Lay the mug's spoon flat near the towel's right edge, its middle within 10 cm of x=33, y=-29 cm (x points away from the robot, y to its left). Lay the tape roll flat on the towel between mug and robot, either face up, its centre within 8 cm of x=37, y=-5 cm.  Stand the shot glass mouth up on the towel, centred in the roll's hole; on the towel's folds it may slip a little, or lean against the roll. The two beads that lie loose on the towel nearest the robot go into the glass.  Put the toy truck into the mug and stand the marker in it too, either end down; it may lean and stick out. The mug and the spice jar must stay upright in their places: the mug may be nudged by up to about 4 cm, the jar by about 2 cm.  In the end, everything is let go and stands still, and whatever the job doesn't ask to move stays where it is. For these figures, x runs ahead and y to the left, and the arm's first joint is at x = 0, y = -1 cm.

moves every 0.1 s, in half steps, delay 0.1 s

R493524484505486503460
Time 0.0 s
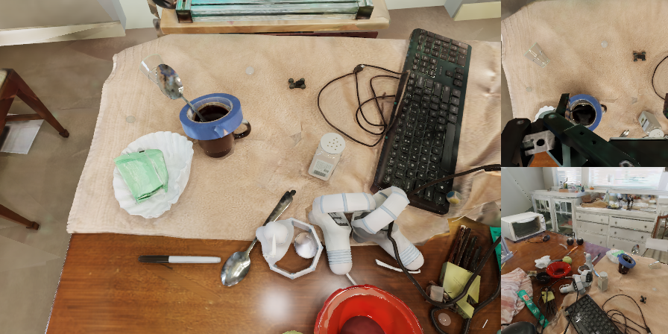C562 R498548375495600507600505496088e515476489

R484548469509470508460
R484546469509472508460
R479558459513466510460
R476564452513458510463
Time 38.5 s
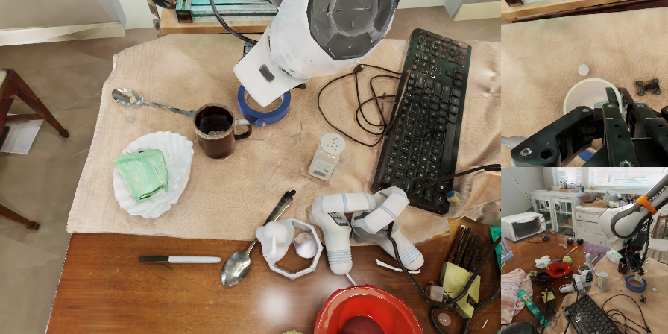C562 R512611363490576564599515498009e515482412

R504506490510500506491
R500504493509500505491
R497502493509500505491
R499500494509500505491
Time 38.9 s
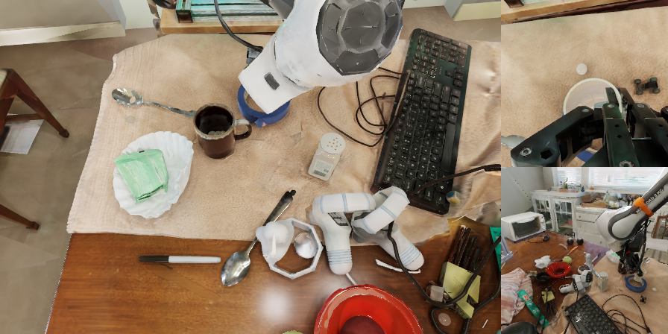C562 R513612362489575565599516498009e515483409

R499500494509500505491
R499504494507500504491
R500504496
R499504497
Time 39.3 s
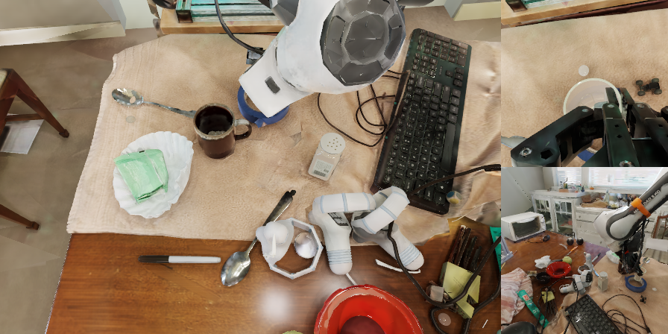C562 R513612362488573567598518499009e515484408

hold
hold
R499496502
R501496503
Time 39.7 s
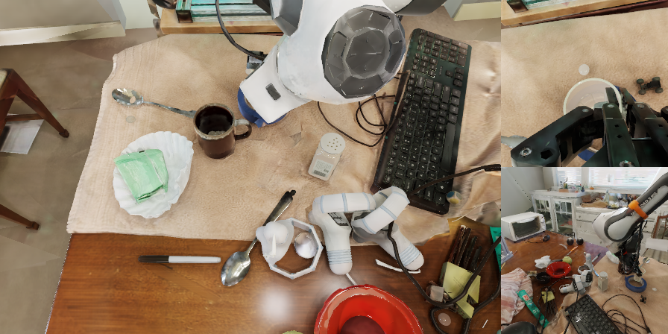C562 R513612361487572568598518499009e515486406

R501496503
R501516503
R501536503
R501556503
R500572500
R500572500
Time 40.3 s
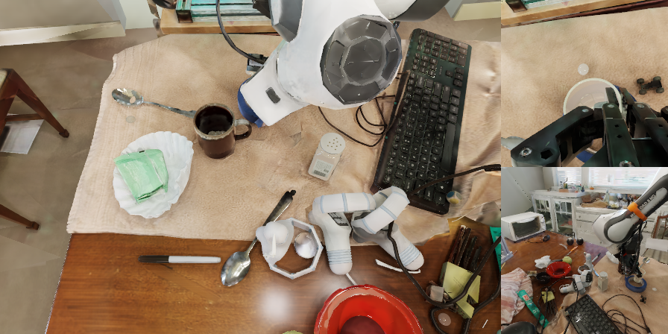C562 R513615362487572569598518499009e515487405

R498562499
R499542497
R499526494
R498516492
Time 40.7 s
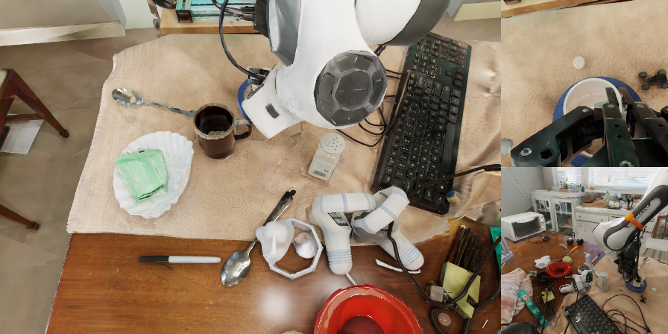C562 R513622363487571569598518499009e515490401

R498512492
R497516493
R497520498
R496516502
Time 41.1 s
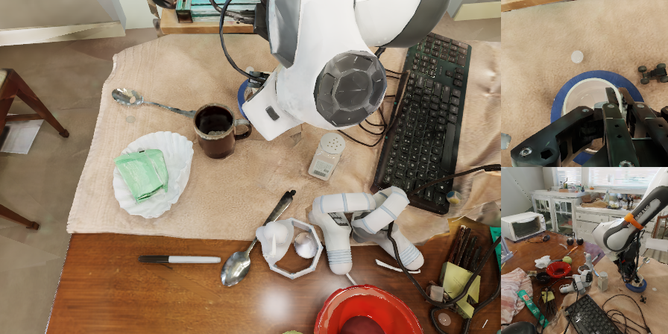C562 R513624361488572568598518499009e515490401

R498512503
R498506503500500500516
R498504503500500500516
R498504503500500500516
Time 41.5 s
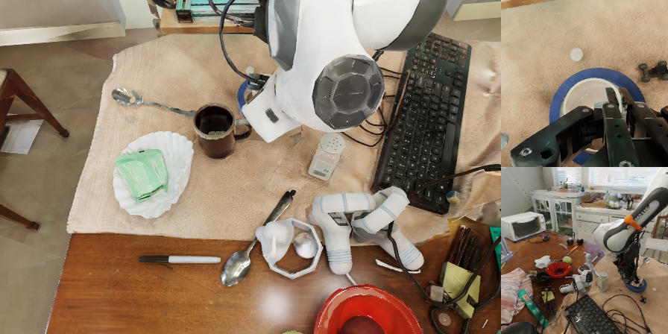C562 R513625361488573568598518499014e515491400

R498504503500500500507
R500462486497502501511
R503420469497502501511
R490410494484512499509
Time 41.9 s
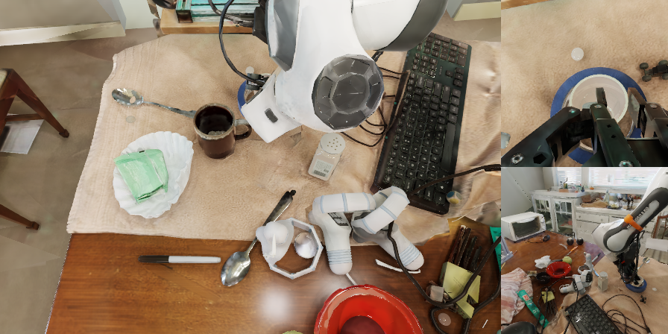C562 R513624360487573567598518499032e516490401

R478410528475522499500
R480432547479522496500
R477458575474526493500
R477478590468528492500
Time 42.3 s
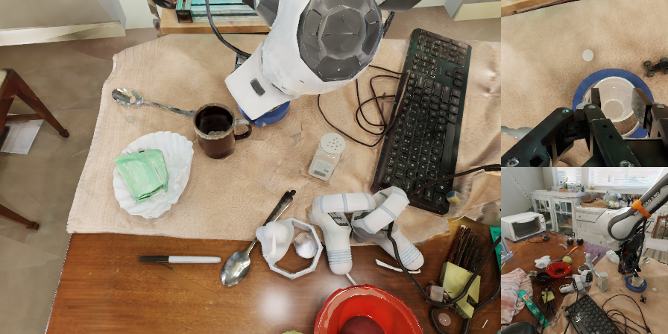C562 R509614359490579561598520491036e515483410

R483488581472526492500
R480494589468528492500
R477498590462532493500
R481516584458534493500
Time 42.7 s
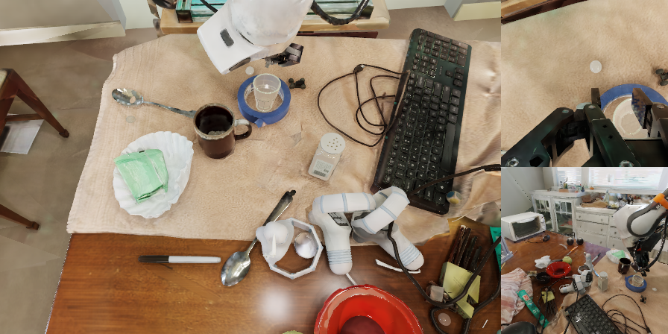C562 R504614368497587550596516478036e512476423

R485524578459534494500
R492524563466528493500
R499524547473524495500
R504522531477520495500
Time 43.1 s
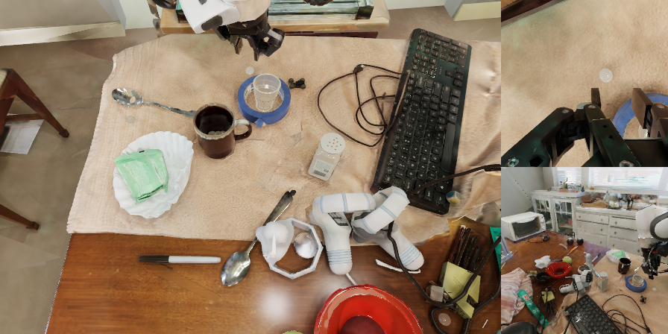C562 R500619377504594534592509463036e510471436

R505522522482518496500
R504518517484516495500
R500514514486514496500
R499512513489512495500
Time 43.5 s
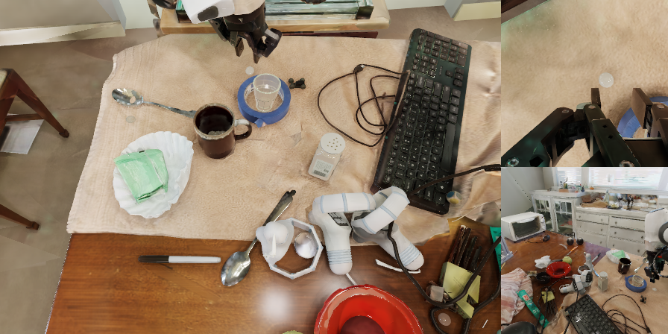C562 R501624379507597525590505456036e510471439

R499512513489510495500
R497512512490510496500
R498510511490508496500
R498506511493506496500
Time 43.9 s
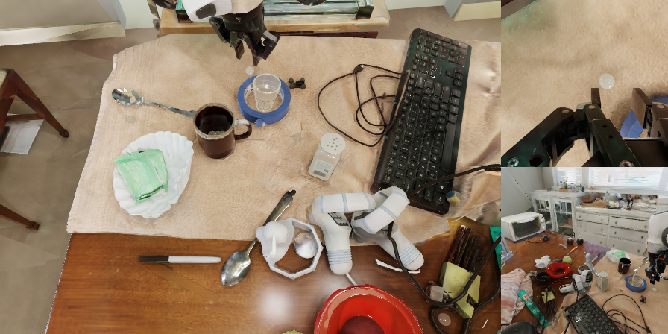C562 R500626380508598521588503452036e510471439

R497502508496504495500
R497498508498504496500
R496498507
R497498505
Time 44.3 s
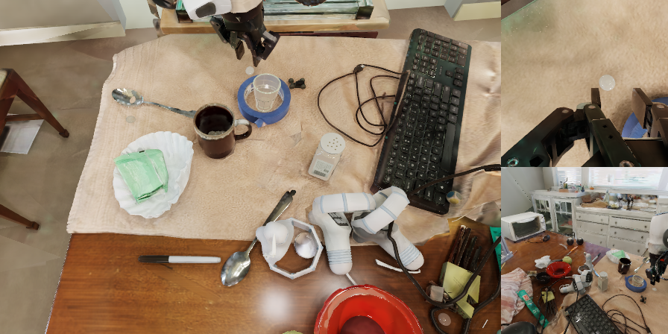C562 R501627380508598519587502451036e510471439

R497498505
R500496504
R503496502
R504496500
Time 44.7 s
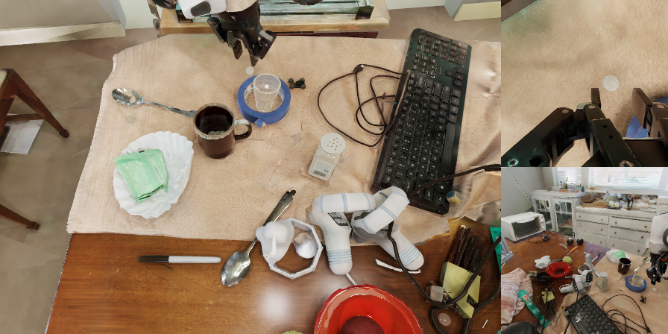C562 R500627381510598519586501450036e509471439

R504496500
R504496500
hold
hold
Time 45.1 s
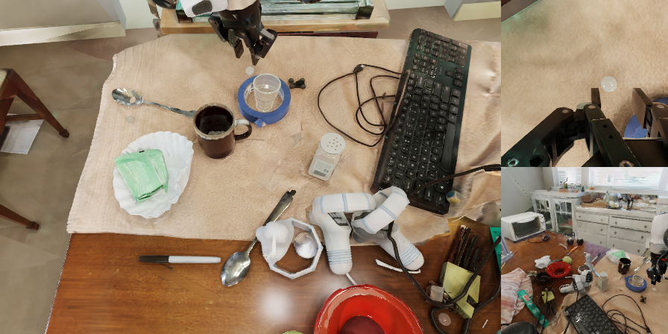C562 R500627381510598518587500450036e510470440

hold
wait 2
R501518503
R502532504
R503542507
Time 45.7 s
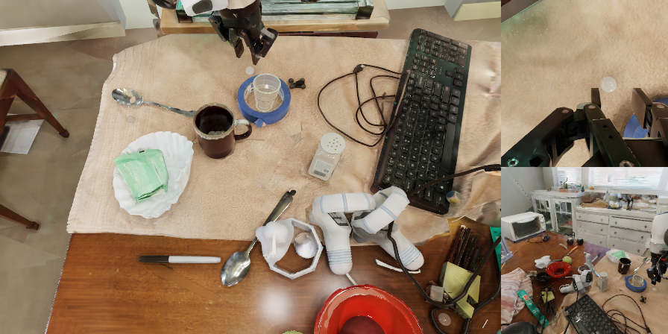C562 R500627381510598518587500450036e510470440

R503546507
R502546504
R502542501
R500538500
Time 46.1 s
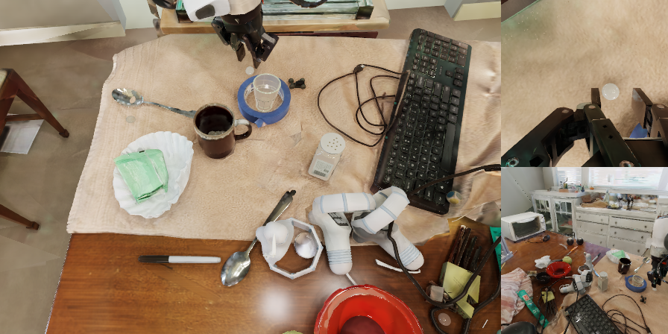C562 R501631383510598517586500449036e510471436

R500530500
R501530498
R501530498
R501528498
